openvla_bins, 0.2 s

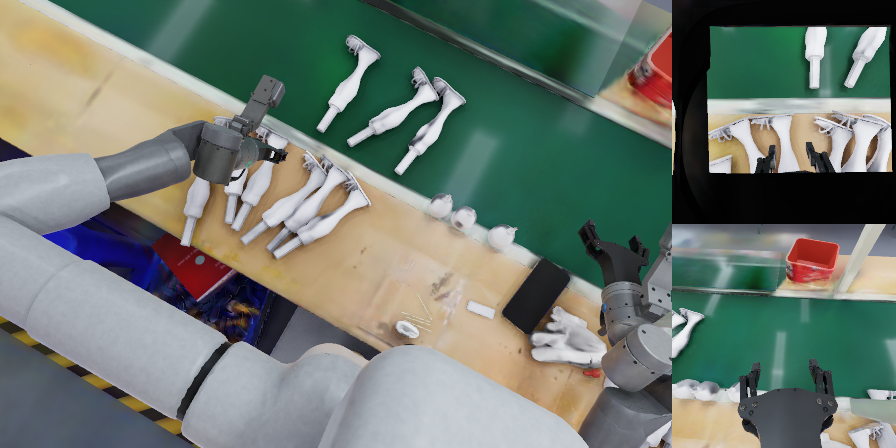R 472 17 771, 31 -62 72, 93 36 -8, 72. L -137 -156 923, 18 -20 96, 91 41 -8, 46. Camera 962, 0 -20 -98

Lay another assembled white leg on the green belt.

128 128 128 128 128 128 255 123 133 127 128 128 126 164
